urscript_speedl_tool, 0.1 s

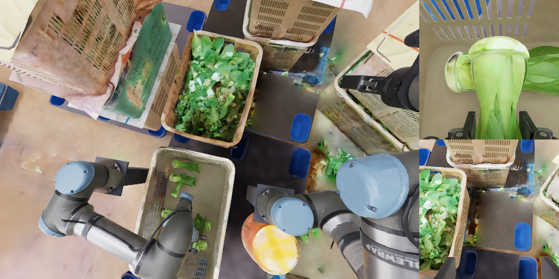R 353 456 216, 6 88 47, 99 2 -17, 88. L -153 1320 -412, 4 93 -36, -98 10 16, 48. Camera 1533, -6 98 18, 100 6 0

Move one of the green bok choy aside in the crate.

speedl(in_tool([0.000, 0.000, 0.000, 0.00, 0.00, 0.00]), a=5) # right
rq_move(0) # right
speedl(in_tool([0.002, 0.000, -0.038, 0.00, 0.00, 0.00]), a=5) # left
rq_move(229) # left
